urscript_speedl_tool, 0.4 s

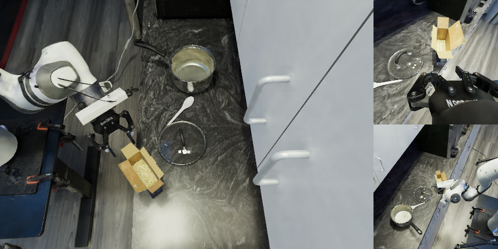R -199 779 316, 44 70 -56, -77 -2 -64, 66. Camera 880, 0 89 46, 100 0 0

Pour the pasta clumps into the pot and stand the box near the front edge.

speedl(in_tool([0.001, -0.001, 0.000, 0.00, 0.00, 0.00]), a=5)
rq_move(63)
